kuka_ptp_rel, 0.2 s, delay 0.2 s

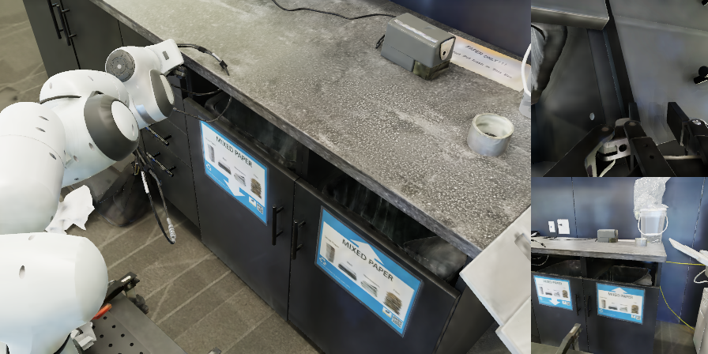R joints 51 90 -26 -42 3 185 41, 708 622 -71, 70 46 -54, -43 88 20, 32. Camera -28 -452 752, 51 50 -70, 70 -72 0

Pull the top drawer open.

PTP_REL {A1 1.25, A2 -3.12, A3 1.07, A4 -6.30, A5 -0.59, A6 3.20, A7 -0.78}
GRIP(31.6)
